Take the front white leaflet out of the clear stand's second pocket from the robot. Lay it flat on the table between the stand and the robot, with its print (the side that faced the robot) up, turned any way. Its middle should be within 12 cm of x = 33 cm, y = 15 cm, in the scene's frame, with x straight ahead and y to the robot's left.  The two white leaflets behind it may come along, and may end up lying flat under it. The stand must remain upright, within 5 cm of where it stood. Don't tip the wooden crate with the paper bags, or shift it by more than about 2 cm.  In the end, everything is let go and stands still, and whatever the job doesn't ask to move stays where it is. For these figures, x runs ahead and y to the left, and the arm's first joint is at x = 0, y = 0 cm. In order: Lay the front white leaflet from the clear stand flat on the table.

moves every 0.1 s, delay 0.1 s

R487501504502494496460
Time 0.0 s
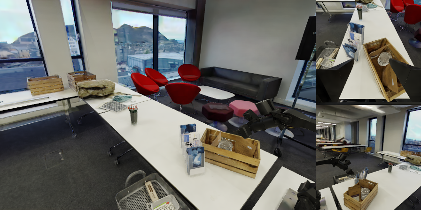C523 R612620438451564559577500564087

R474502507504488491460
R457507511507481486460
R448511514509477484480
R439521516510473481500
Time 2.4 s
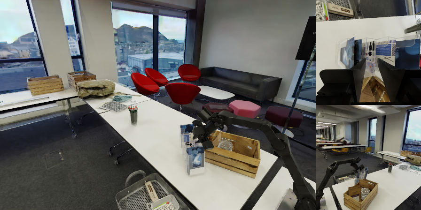C523 R559649453456583533474452584028

hold
hold
hold
hold
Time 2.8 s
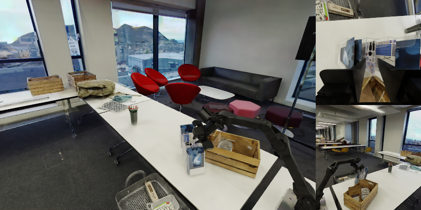C523 R559649453456583533474452584028

hold
hold
hold
hold
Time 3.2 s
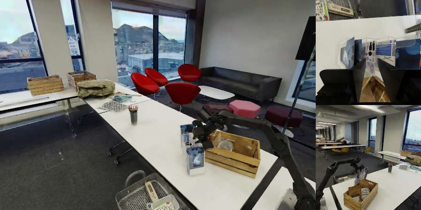C523 R559649453456583533474452584028

hold
hold
hold
hold
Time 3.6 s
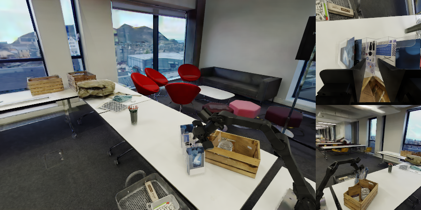C523 R559649453456583533474452584028

hold
hold
hold
hold
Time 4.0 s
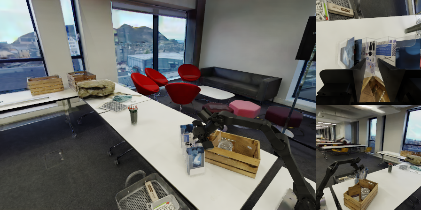C523 R559649453456583533474452584028

hold
hold
hold
hold
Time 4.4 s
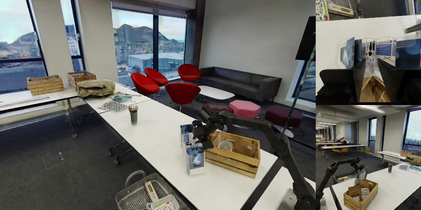C523 R559649453456583533474452584028

hold
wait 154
R496505502
R493507503500501500500
R491509504
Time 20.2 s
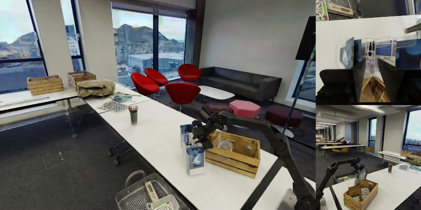C523 R558650454456583533474453584028

R491508503500501500500
R494505503
R497506503
R498506504
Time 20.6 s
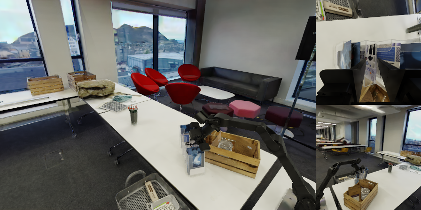C523 R555653455456583534475453584028

R499508505
R499507504
R500504502
R500504502
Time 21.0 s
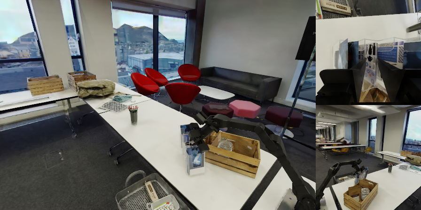C523 R555656456456583534475453585028

R499504503
R499504502
R500503499499501500495
R501502497498501499495
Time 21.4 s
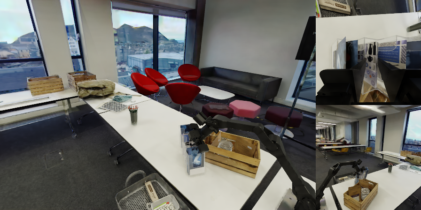C523 R555657457457583534475453585027

R501499495497500499493
R502500496497500499493
R501501495496500499495
R501501496496500499494
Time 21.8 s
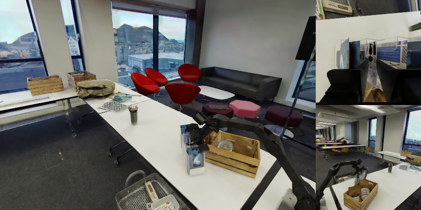C523 R555657456457585532475456586016

R502502495495500499495
R501502497497500499494
R501502498497500499495
R501502496496500499495
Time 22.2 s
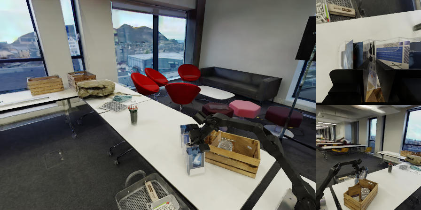C523 R555656454458587527475460588011

R502501495495500499495
R502501498497500499495
R501501500499500499495
R500502501500500500495
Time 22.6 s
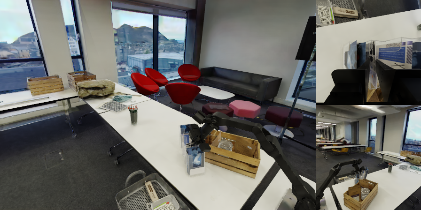C523 R556656452459588523474465590008

R500502500500500500506
R500502501
hold
hold
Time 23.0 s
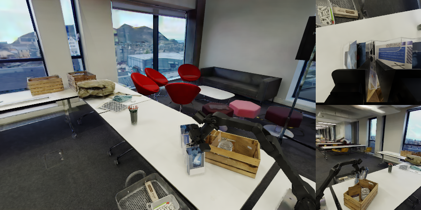C523 R556656452459588523474465590008

hold
hold
hold
hold
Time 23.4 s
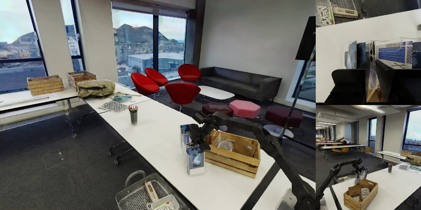C523 R556656452459588523474465590008

hold
hold
hold
R500495499
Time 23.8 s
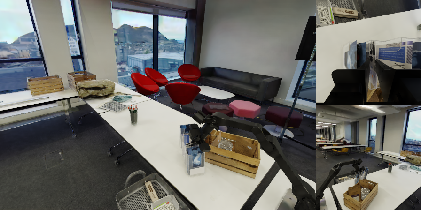C523 R556656452459588523474465590008

R501490499502500500500
R501485498503500501500
R501482497504500501500
R500479497504500502500
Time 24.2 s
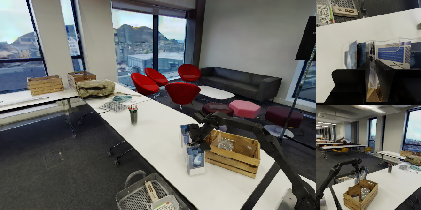C523 R556655452460588524475464590008

R499485497503500502500
R499485498503500502500
R500483498504500502500
R500479497505500502500
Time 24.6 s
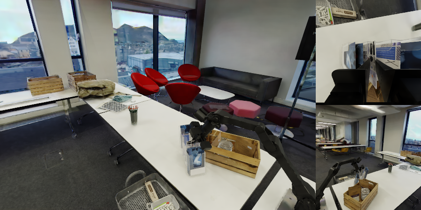C523 R556650452459587528475460588008

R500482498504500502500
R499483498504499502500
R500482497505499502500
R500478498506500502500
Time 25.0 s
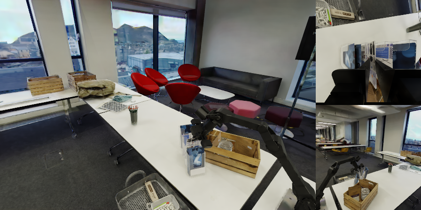C523 R556645451458585532476455586004

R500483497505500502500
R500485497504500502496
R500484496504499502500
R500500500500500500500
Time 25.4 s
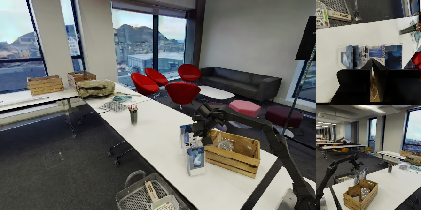C523 R556639450456581538477449583000

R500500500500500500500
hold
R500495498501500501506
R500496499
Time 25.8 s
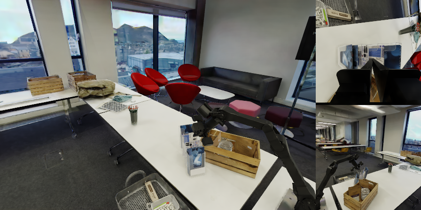C523 R556639450456581538476448582000

R500497499
R500496499
R500496499
R500498499
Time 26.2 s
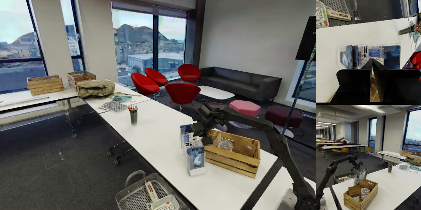C523 R556638450456581539476448582000

hold
hold
hold
hold
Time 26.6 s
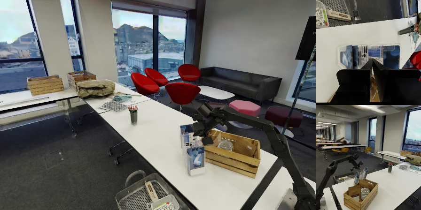C523 R556638450456581539476448582000

hold
hold
hold
hold
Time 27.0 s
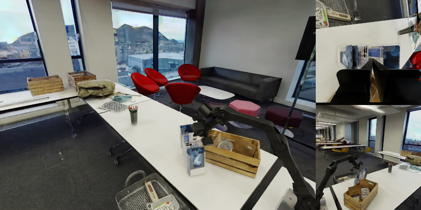C523 R556638450456581539476448582000

hold
hold
hold
hold
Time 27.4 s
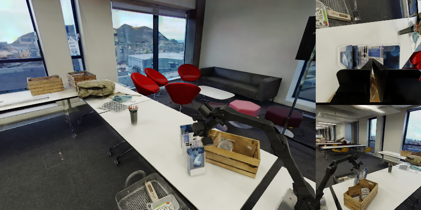C523 R556638450456581539476448582000

hold
hold
hold
hold
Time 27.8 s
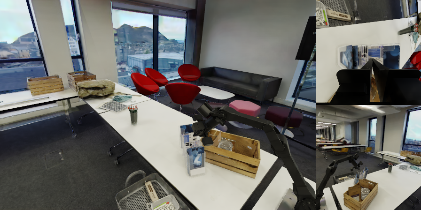C523 R556638450456581539476448582000

hold
hold
hold
hold
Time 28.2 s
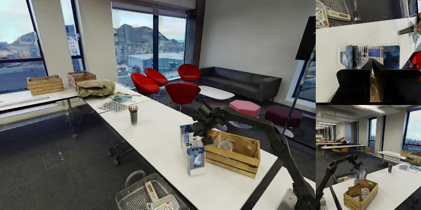C523 R556638450456581539476448582000

hold
hold
hold
hold
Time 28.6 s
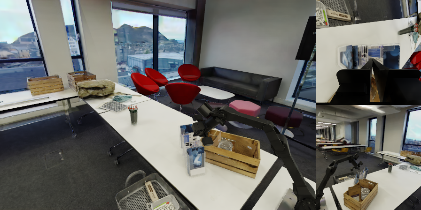C523 R556638450456581539476448582000

hold
hold
hold
hold
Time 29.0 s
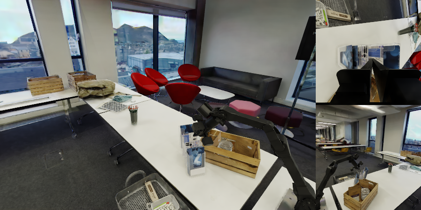C523 R556638450456581539476448582000

hold
hold
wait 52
R504509504498498499529
R507518507497496499529
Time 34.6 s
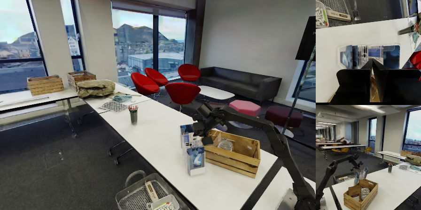C523 R556638450456581538476448582005

R506529510497496499519
R502533510497496499500
R500521505498497499500
R500507501
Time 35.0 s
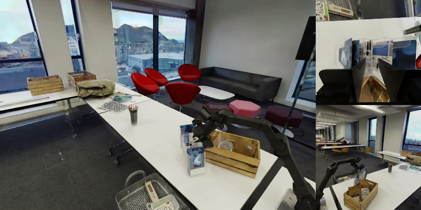C523 R558649454455583532472452583029

hold
hold
hold
hold
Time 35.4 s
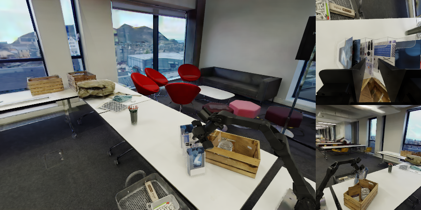C523 R558650454455583532471453583029

hold
hold
hold
hold
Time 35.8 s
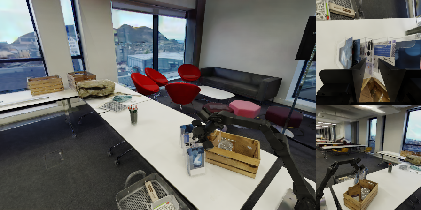C523 R558650454455583532471453583029

hold
hold
hold
hold
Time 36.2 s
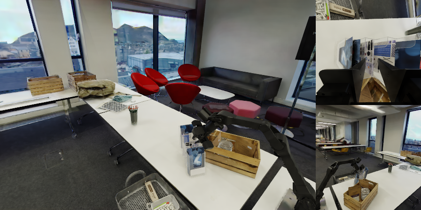C523 R558650454455583532471453583029

hold
hold
hold
hold
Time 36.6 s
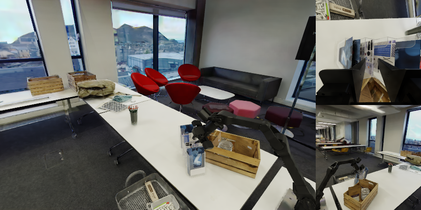C523 R558650454455583532471453583029

hold
hold
hold
hold
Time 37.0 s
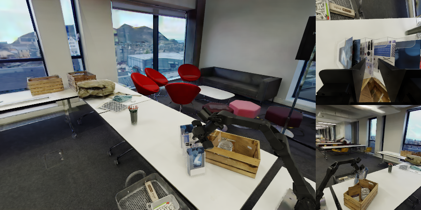C523 R558650454455583532471453583029

hold
hold
hold
hold
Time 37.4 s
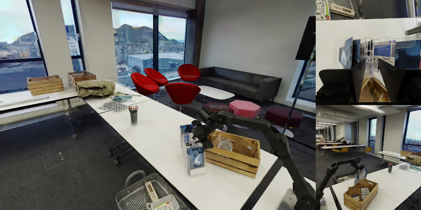C523 R558650454455583532471453583029

hold
hold
hold
hold
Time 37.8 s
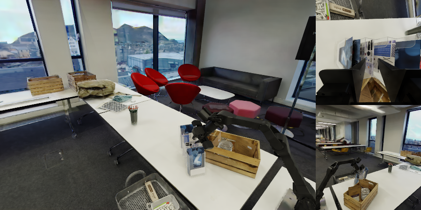C523 R558650454455583532471453583029

hold
hold
hold
hold
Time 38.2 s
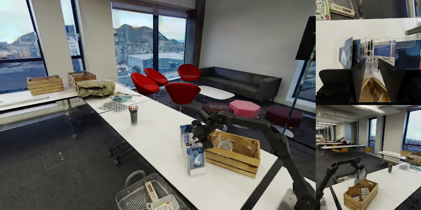C523 R558650454455583532471453583029

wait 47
R496505501500501500500
R492507501500502501500
R491509501500503500500
R492508501
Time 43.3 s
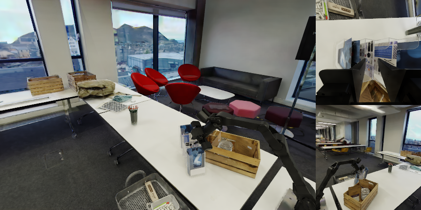C523 R557652454455583532472452583029

R495505501500502500500
R498505503
R499506504
R499508504
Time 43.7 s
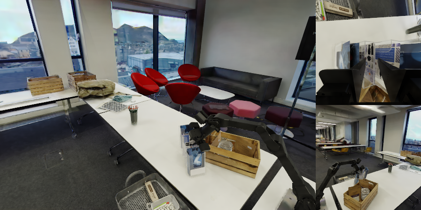C523 R555654455456583534474452584029

R499507504
R499505502
R500505502
R500504503
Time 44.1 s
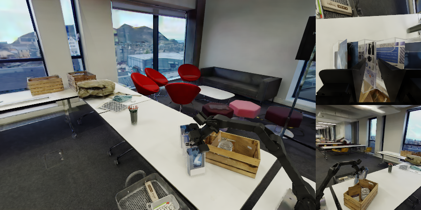C523 R554656456456583534474452584029

R499505502
R500503499499500500495
R501501497497500499495
R501500495496500499493
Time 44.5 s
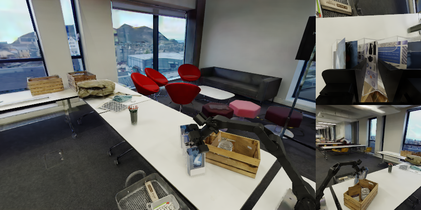C523 R554657456456584533474453584024

R501500495497500499493
R501501496497500499493
R501501496496500499493
R501501495495500499495
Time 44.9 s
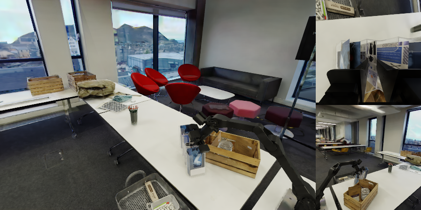C523 R555657455457586529473457586015

R502501497497500499495
R501502498497500499495
R501502496496500499495
R501501496496500499495
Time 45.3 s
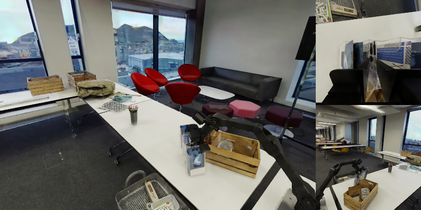C523 R555657453458587525472462588011

R501501498498500499495
R500502500499501499495
R500502501500501500495
R500502501500500500495
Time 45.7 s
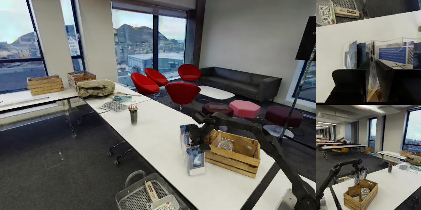C523 R555657452459588522472465589007

R500503500500500499506
hold
hold
hold
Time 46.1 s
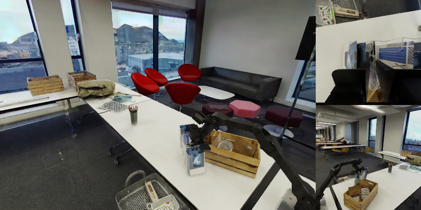C523 R555657452459588522473465590008

hold
hold
hold
hold
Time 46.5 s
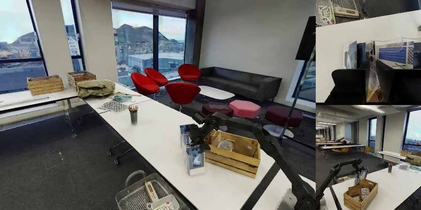C523 R555657452459588522473465590008

hold
hold
hold
hold
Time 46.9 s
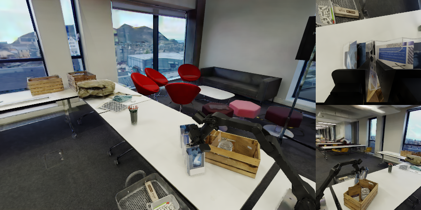C523 R555657452459588522473465590008

hold
hold
hold
hold
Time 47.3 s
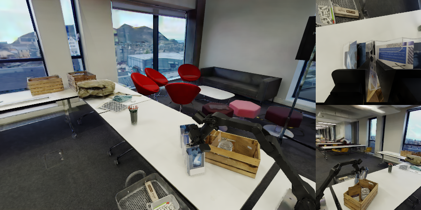C523 R555657452459588522473465589008

hold
hold
hold
hold
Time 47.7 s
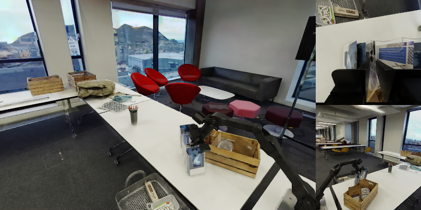C523 R555657452459588522473465589008

hold
hold
hold
hold
